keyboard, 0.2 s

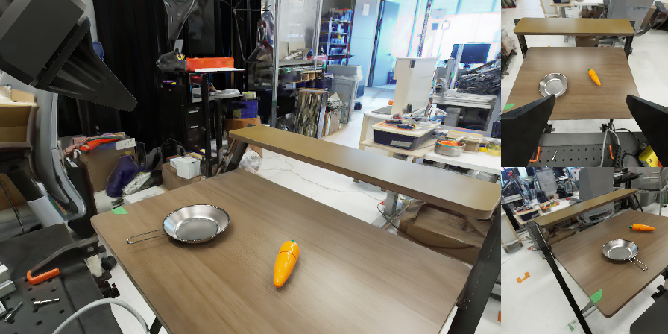R -141 40 288, 57 67 48, 65 -2 -76, 86. Camera 349, 0 37 93, 100 0 0

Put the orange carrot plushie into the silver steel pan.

> d26 f12 w19 k2 q3 j1
